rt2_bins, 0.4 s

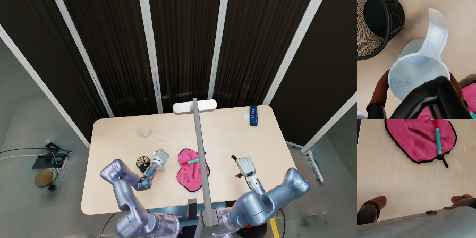R 311 -285 183, 28 43 -86, 93 9 35, 94, tips -9 77 137, -12 157 142, -21 86 87, -36 86 75, -51 88 65. L 425 161 85, -5 2 -100, 76 -65 -5, 74, tips 31 79 127, 47 142 138, 39 78 83, 51 81 67, 66 79 55. Camera -162 50 1397, 57 -2 -82, -7 -100 -3

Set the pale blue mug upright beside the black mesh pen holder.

0 128 128 128 128 128 128 0 128 128 128 128 128 128 128 128 128 128 128 128 128 128 128 128 128 128 127 128 128 13 130 121 132 127 135 127 128 128 128 128 128 128 128 128 128
